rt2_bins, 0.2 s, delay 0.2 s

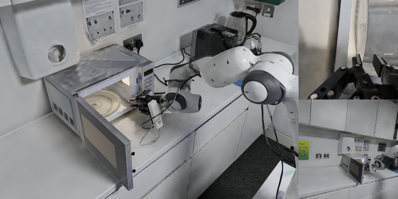R 788 85 89, 90 34 -29, 28 7 96, 27. Camera -11 796 879, 56 -58 -58, -72 -69 0

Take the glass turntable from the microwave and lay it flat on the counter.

0 127 127 128 128 129 128 175
